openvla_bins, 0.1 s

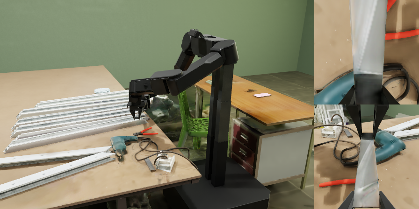R -103 37 1970, -8 50 -86, -100 -2 8, 25. L -118 78 1820, 1 93 38, 100 3 -9, 25. Camera 820, 0 -94 -34

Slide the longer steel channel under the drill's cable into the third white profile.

128 128 128 129 129 128 0 128 128 128 128 128 128 0
